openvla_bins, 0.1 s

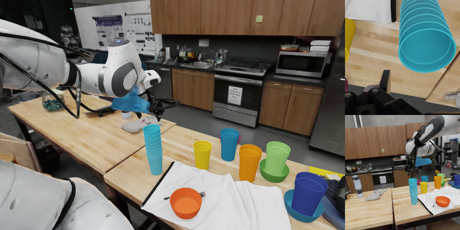R -94 16 828, 19 68 70, -92 -11 36, 87. Camera 660, -5 -90 -43

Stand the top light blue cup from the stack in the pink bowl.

128 135 132 129 133 131 255
